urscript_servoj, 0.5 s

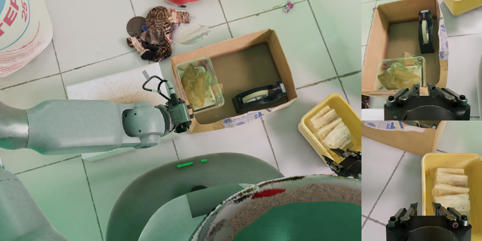R joints -1 13 -121 98 63 25 21, 167 -412 102, 47 19 -86, 48 -88 7, 30. L joints -10 -56 94 -106 -58 29 -14, 344 -18 186, 24 -43 -87, -97 -14 -19, 16. Camera 116 50 1262, 19 -3 -98, -16 -99 0
servoj([-0.0220, 0.2314, -2.1080, 1.7072, 1.0931, 0.4423, 0.3748]) # right
rq_move(176) # right
servoj([-0.1820, -0.9743, 1.6453, -1.8445, -1.0079, 0.4988, -0.2456]) # left
rq_move(214) # left

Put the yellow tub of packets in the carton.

servoj([-0.0757, 0.2871, -2.0715, 1.6623, 1.1300, 0.4633, 0.3806]) # right
rq_move(212) # left
